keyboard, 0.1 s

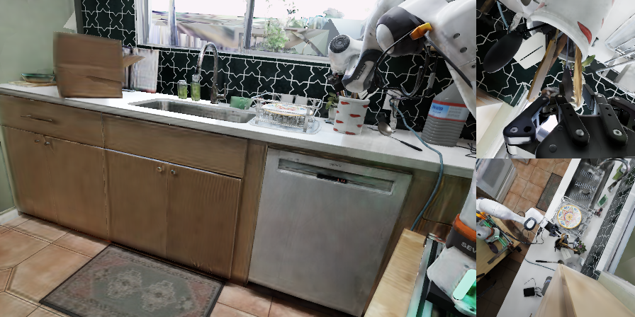R 506 37 1285, 45 39 80, -84 49 23, 35. Camera 286, 3 35 94, 100 -10 0

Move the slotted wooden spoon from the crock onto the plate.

> d1 f1 w2
